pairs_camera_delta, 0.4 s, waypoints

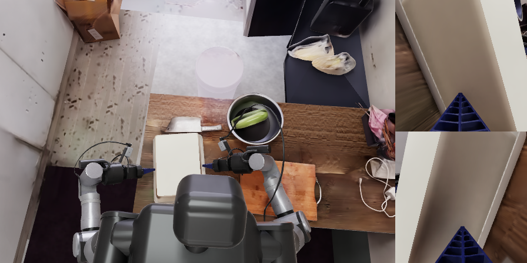R 30 154 1300, -83 4 56, 56 -9 83, 0. L -202 172 1293, 80 -6 60, 60 -1 -80, 0. Camera 1335, 0 -33 -94

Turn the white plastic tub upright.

R: position x=-6 y=+1 z=-1 rotation rx=+0.0 ry=-0.4 rz=-0.2 | L: position x=+7 y=+0 z=-1 rotation rx=-0.1 ry=+0.4 rz=+0.0
